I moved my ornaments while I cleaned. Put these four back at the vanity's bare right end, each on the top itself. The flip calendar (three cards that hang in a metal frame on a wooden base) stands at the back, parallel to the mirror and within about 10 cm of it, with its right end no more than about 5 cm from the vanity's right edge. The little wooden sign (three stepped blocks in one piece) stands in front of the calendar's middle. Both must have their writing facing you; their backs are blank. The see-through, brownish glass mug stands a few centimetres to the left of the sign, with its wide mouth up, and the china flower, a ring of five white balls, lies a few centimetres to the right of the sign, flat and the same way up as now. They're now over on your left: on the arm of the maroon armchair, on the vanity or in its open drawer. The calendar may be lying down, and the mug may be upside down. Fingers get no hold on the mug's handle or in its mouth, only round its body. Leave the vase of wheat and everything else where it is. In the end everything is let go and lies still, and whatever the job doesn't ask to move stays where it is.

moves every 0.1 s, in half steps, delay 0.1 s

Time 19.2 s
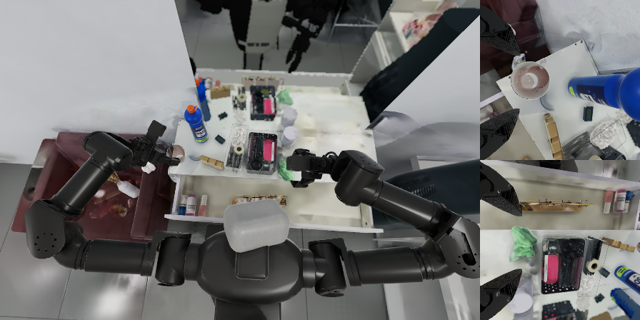C569 R547720322469593522503478597092e626640255 L423732345522591536584500446092e381657254

R435558449480494488500e420430556
R439554449483494490500e418442552
R448552450485496492500e421454548
R456550453485500492500e425464543
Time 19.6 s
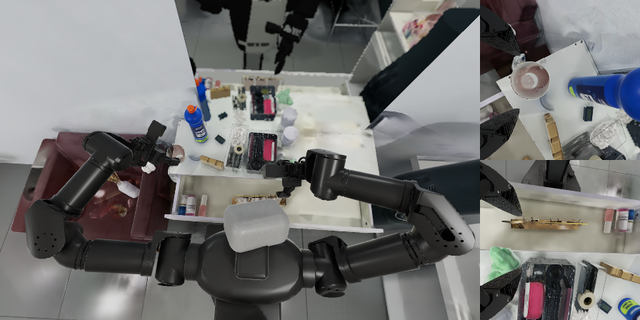C569 R535731312475596510498490599092e610627266 L423732345522591536584500446092e381657254

R464548456487502492500e426472541
R469542463489500491500e434478534
R476536467491500493500e443484529
R479528474493502495500e454490522
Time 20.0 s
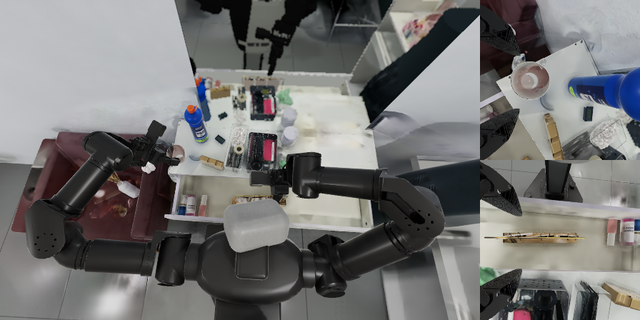C569 R528740304481598502499498600092e597622272 L423732345522591536584500446092e381657254

R485520480496502497500e468494516
R491512489e481498508
R495506495e491500505
hold
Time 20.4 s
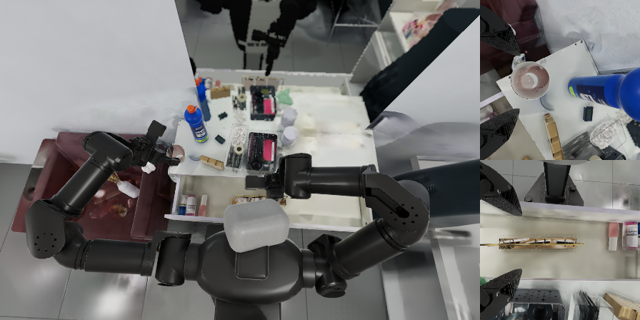C569 R527742301482598500499500600092e592621275 L423732345522591536584500446092e381657254

hold
hold
hold
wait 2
R498512502500502500460
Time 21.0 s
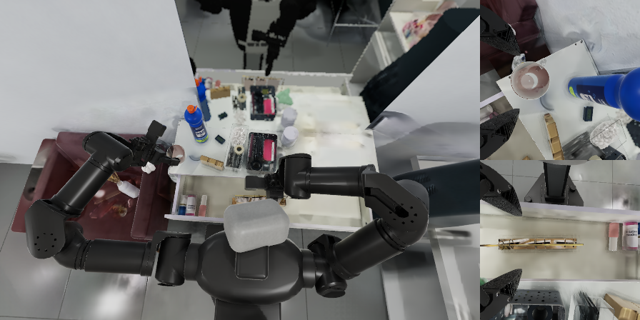C569 R526743301482598500500500600090e591622276 L423732345522591536584500446092e381657254

R497524504500502500460
R497528504498500498463
R497528504498500500479
R497522504500500500493
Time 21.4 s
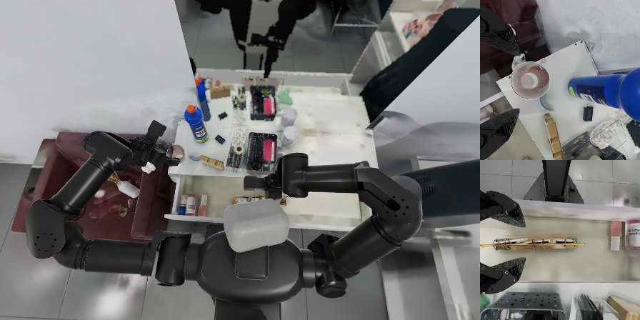C569 R526748302482598500500500600052e590623279 L423732345522591536584500446092e381657254

R498522502
R494524503
R494528501
R496530500
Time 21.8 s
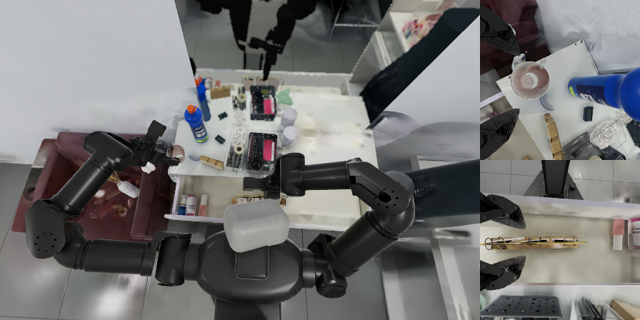C569 R525753302483598500500500600050e588625283 L423732345522591536584500446092e381657254

R498522500
R496522500
R494526503e501524524
R496530502e501530528
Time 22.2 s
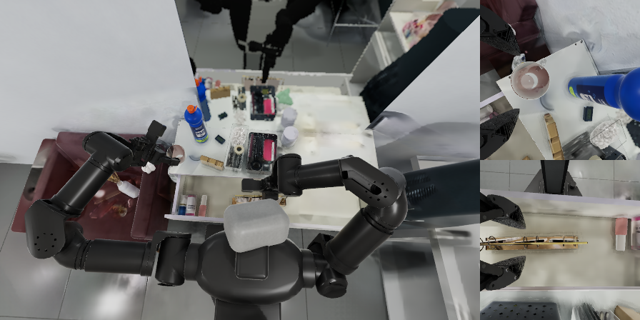C569 R524759302483599500500500600050e586629287 L423732345522591536584500446092e381657254

R492528501
R494520501
R498510500500500500460
R500502502502500500460
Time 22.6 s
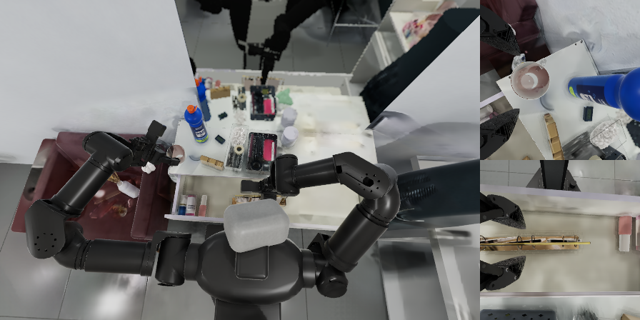C569 R523762302483599499500501600041e586632290 L423732345522591536584500446092e381657254

R500500504502500500460
R500500500500500500476
R498500500500500500490
hold
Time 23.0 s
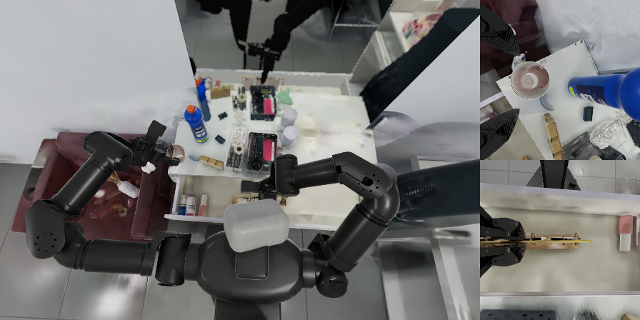C569 R523762302483599500500500600004e586631289 L423732345522591536584500446092e381657254

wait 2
R500470500
R500442500
R503432510495502507496e544480462
R508438513487504512496e558496467
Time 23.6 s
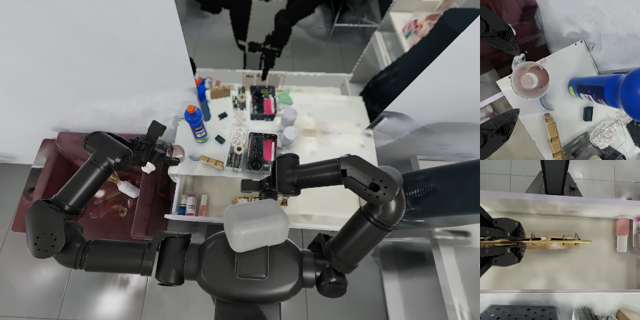C569 R524754301482598496500504600004e590630285 L423732345522591536584500446092e381657254

R535442524480508515496
R558440533476508515496
R578440541479510513496
R578436541485508512496
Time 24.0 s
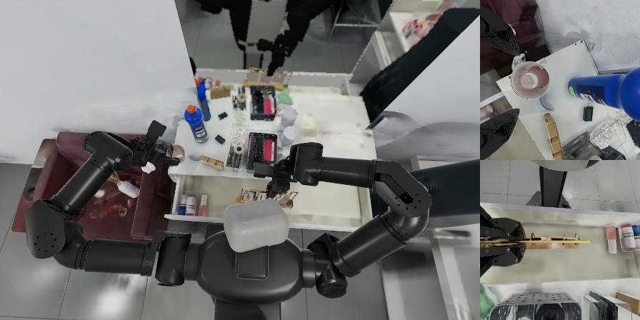C569 R535742305472594480503521598004e605632278 L423732345522591536584500446092e381657254

R579436539487506510496
R579436539487506508496
R579434539489506507496
R579434541491506509496
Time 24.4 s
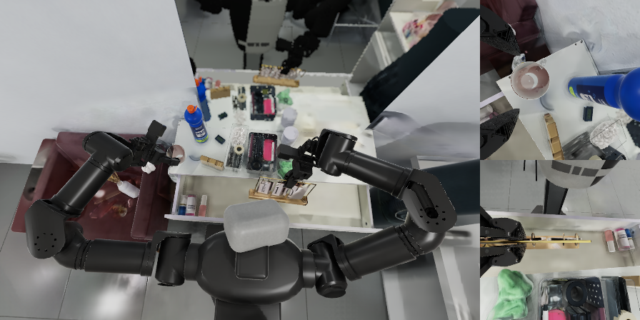C569 R551729311467590471504532595004e616635270 L423732345522591536584500446092e381657254

R579434539491506507496
R579436537491506507496
R579436537493504507496
R581436536493504505496
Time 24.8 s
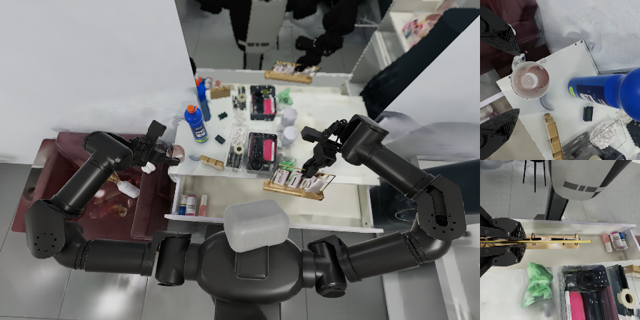C569 R568716318462585465505540592004e620637266 L423732345522591536584500446092e381657254

R581434538493504505496
R581436536493506505496
R549464522496504502496
R515490510
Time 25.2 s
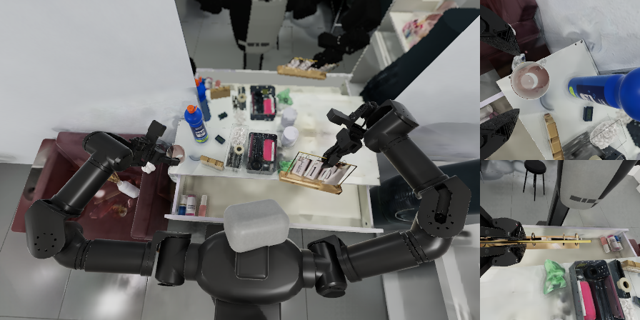C569 R582705324458583462506544590004e620638266 L423732345522591536584500446092e381657254

hold
hold
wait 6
R503502508502500500496e500500502
R518510528508502499496e497504508
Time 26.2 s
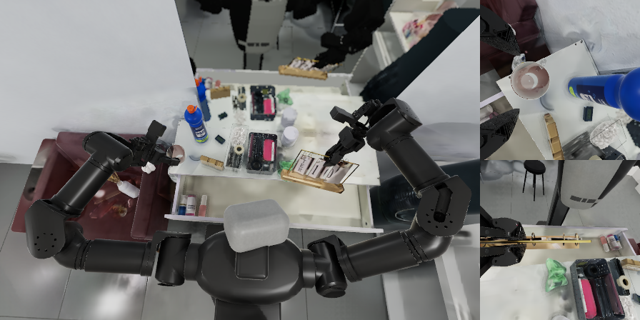C569 R583705326458583463505543590004e619639268 L423732345522591536584500446092e381657254

R539522556514504498496e494510521
R562534579518504496496e490516531
R582542593521504493496e487520542
R596544597523504489496e485526544
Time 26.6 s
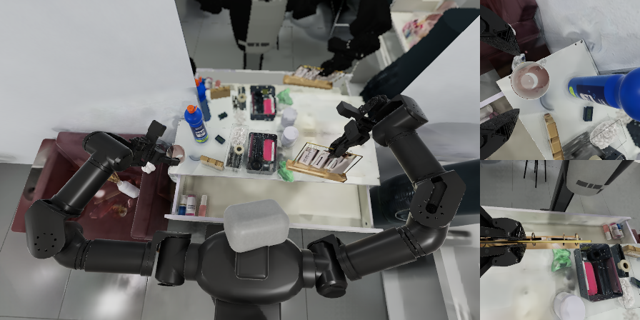C569 R596711343461589476507529596004e618642274 L423732345522591536584500446092e381657254

R608544596524504485496e485530546
R610542591526502481496e485532544
R608534578526498479496e487532540
R597526565522496479496e486532536
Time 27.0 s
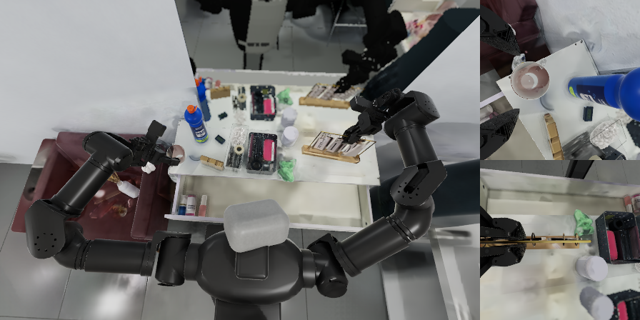C569 R614717359471595492508511599004e615646281 L423732345522591536584500446092e381657254

R585520552518496480496e488530532
R563514537514494484496e491524523
R539508519509496489496e495514513
R515504508e499506506
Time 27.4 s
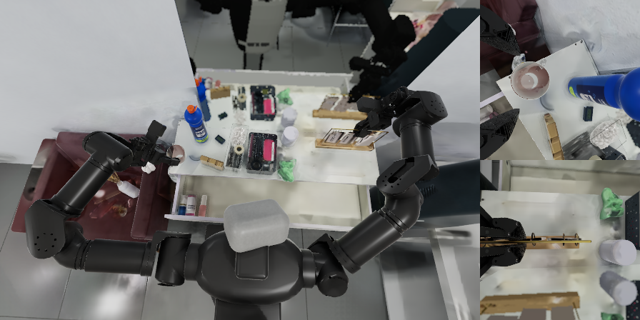C569 R627719366482598500504500600004e613651286 L423732345522591536584500446092e381657254

R502502504
hold
hold
hold
hold
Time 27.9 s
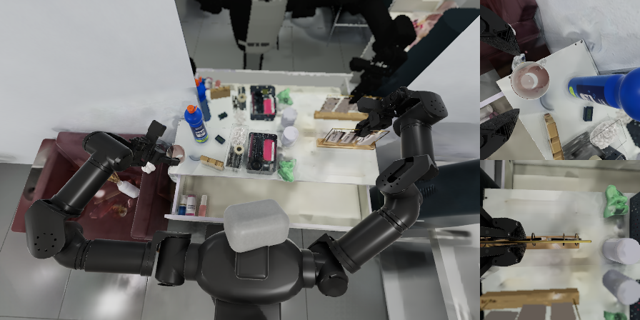C569 R628720367483599501504500600004e613651286 L423732345522591536584500446092e381657254

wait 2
R500512502
R500524502
R498530500
R500532500
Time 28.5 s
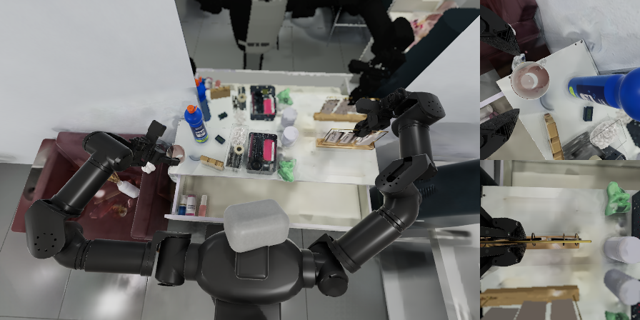C569 R627724368483599501504499600004e613652286 L423732345522591536584500446092e381657254

R502522498
R502516496
R502514498
R502512498
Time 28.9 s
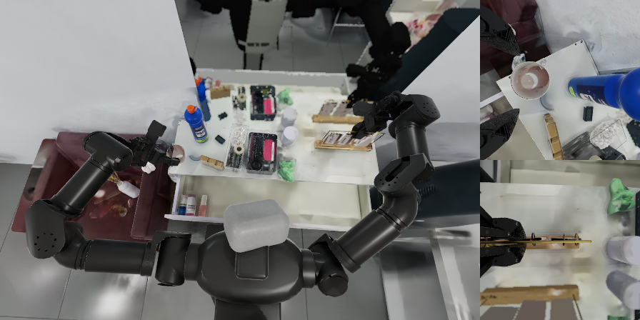C569 R627727368483599501504499600004e613653287 L423732345522591536584500446092e381657254

R502510498
R502506498498500502526
R502504498498500500526
R502502498500500500522
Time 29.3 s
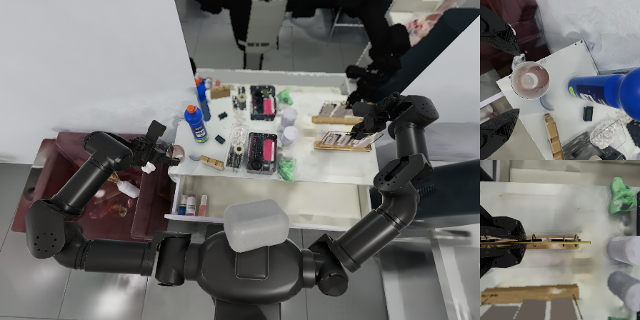C569 R627728368483598501504500600020e613654287 L423732345522591536584500446092e381657254

R500504498500500500509
R502502496
R503504496
R504502498
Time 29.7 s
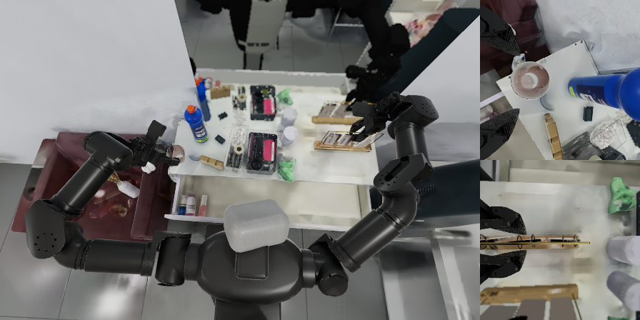C569 R627728368483598501504500600028e613654287 L423732345522591536584500446092e381657254

hold
R504478498
R508454497
R511422505
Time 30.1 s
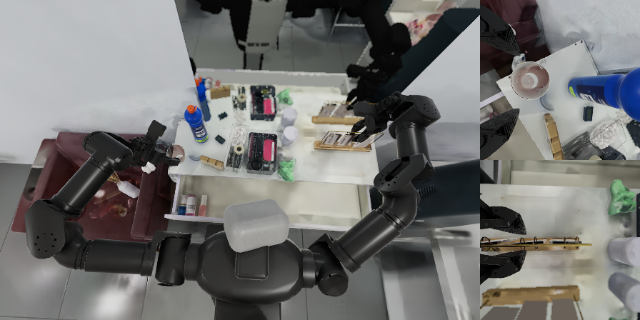C569 R629722367483599500504501600029e613653287 L423732345522591536584500446092e381657254

R509406507
R500414504508498499540
R494430497514498498540
R471434475520498500540
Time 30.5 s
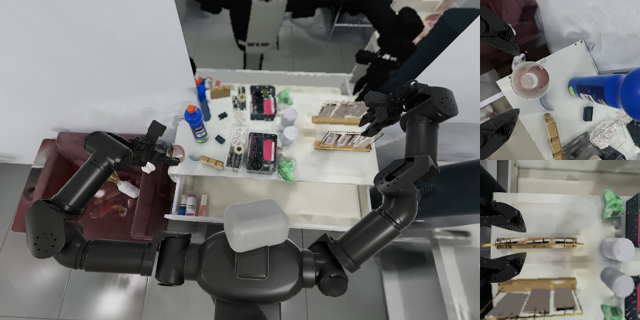C569 R629707366484598506504494600061e614646281 L423732345522591536584500446092e381657254

R451436458522496499536
R462456466512494501525
R486480488504498502514
R502500496500500500505
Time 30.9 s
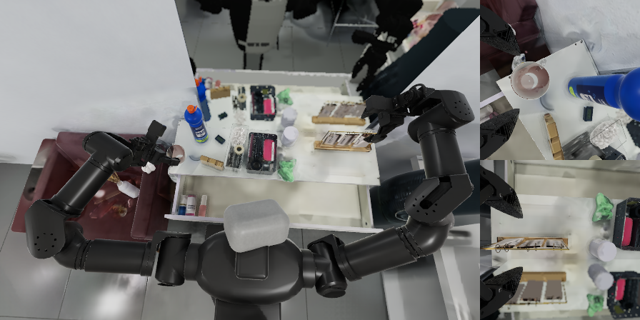C569 R623700361484598513502487599091e617636270 L423732345522591536584500446092e381657254

Re494492499
hold
hold
R498496502
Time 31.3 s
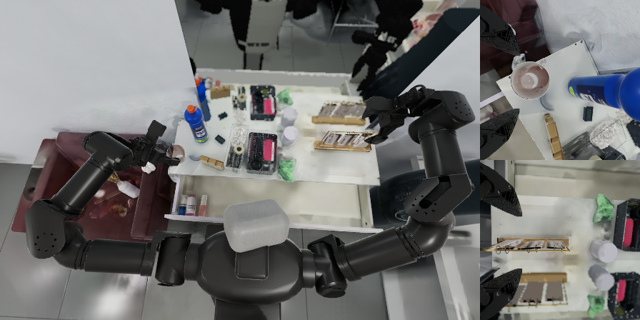C569 R623700361484598513502487599091e616636269 L423732345522591536584500446092e381657254

hold
hold
hold
hold
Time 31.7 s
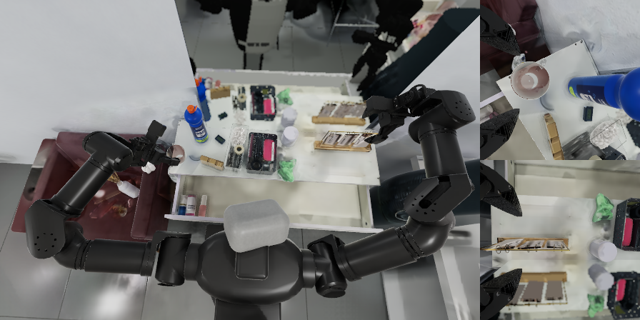C569 R623700361484598513502487599091e616636269 L423732345522591536584500446092e381657254

hold
L500512504
L503522510
L503530510
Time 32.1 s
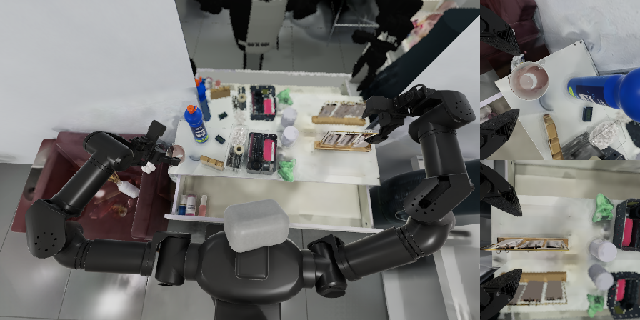C569 R623700361484598513502487599091e616635270 L424734346523590536584500446092e381657255

L501528510
L501528512
L501524510
L503524508
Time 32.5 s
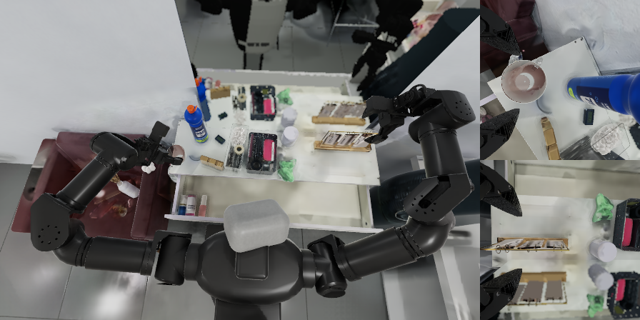C569 R623700361484598513502487599091e616635270 L425740349523591536584500446092e382657258

L503526510
L505528509
L503528510
L505528509
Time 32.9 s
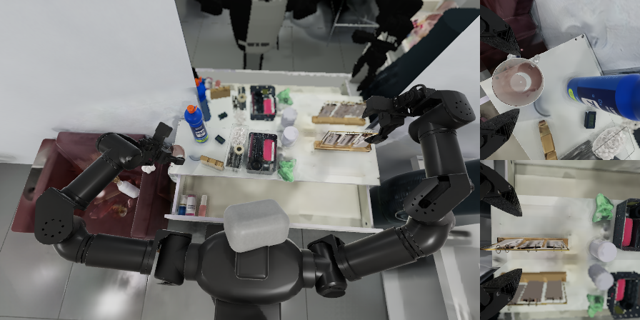C569 R623700361484598513502487599091e616635270 L426744350523590536584500446092e382657260

L503524508
L500514502498500500460
L498504502500500500460
L500500502500500500460
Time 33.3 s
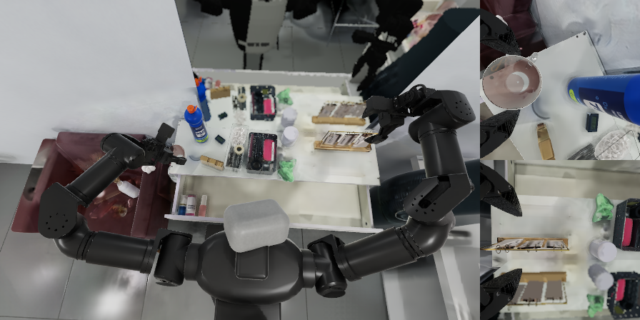C569 R623700361484598513502487599091e616635270 L426747352523591536584500446079e383656262

L500502500500500500460
L500500500500500500460
L500500500500500500460
L500468500
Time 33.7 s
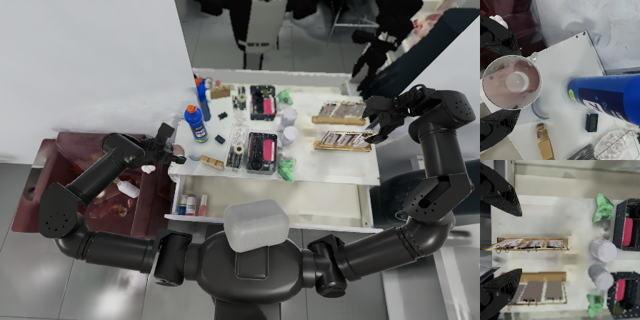C569 R623700361484598513502487599091e616635270 L426747351523591536584500446079e383655262

L500438500
L505414507502512502490
L511412505500524504490
L526412497499532506490
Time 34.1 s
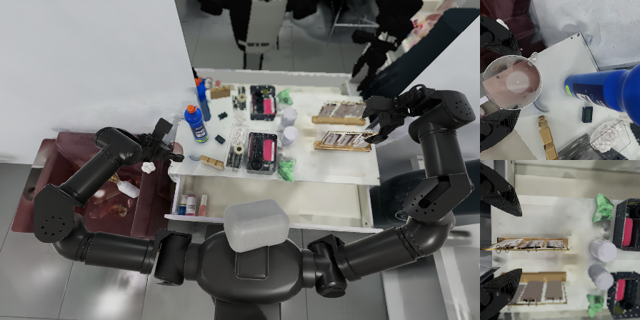C569 R623700361484598513502487599091e616635270 L428732350526592530578499437079e386648261

L539412493499536506490
L557408487498536504490
L568408482497534504490
L574408479499530506490
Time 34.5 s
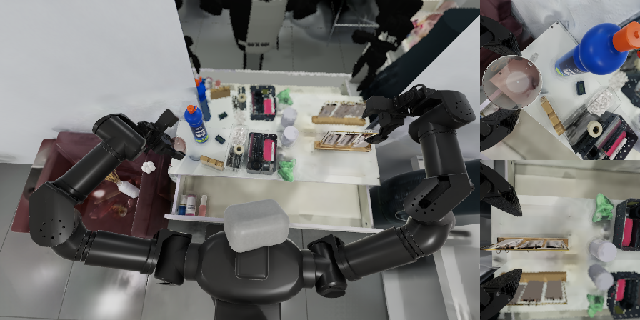C569 R623700361484598513502487599091e616635270 L438717346529593521561498421079e393638262

L576410481501528506490
L580414478500526504490
L582416480500524504490
L549448488500514502490
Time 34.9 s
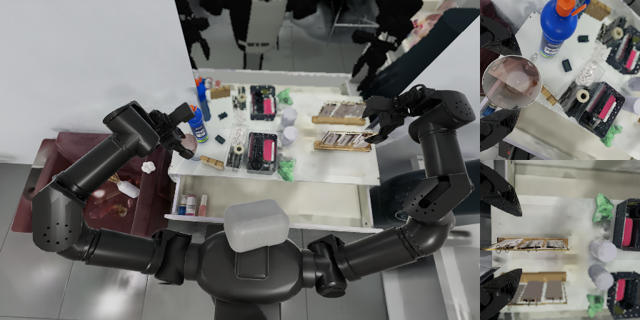C569 R623700361484598513502487599091e616635270 L455699341530594514545499411079e401628262

L516480500
hold
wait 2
L503500506502502502490e502498504
L512504519507510505490e508500513
